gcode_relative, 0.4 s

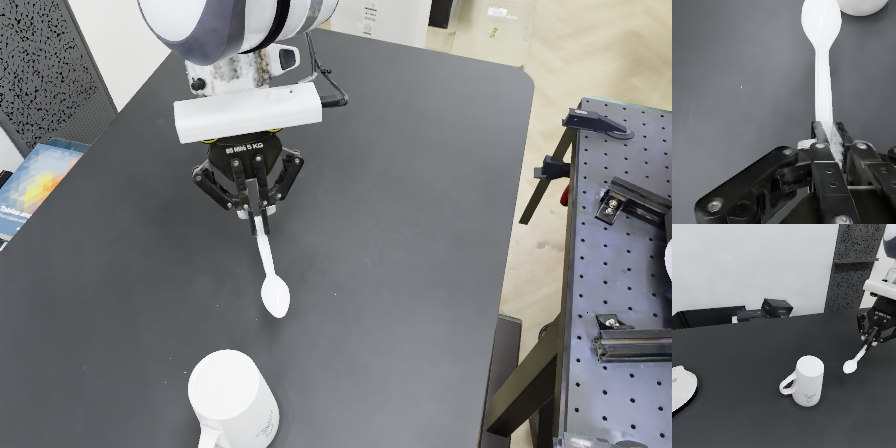R 565 107 109, -21 39 -90, 86 52 2, 11. Camera 370 436 620, 16 -56 -81, -96 -28 0

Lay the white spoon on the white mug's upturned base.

G91 G1 X-2.4 Y62.1 Z41.8 A0.3 B0.0 C-0.2 S0.1
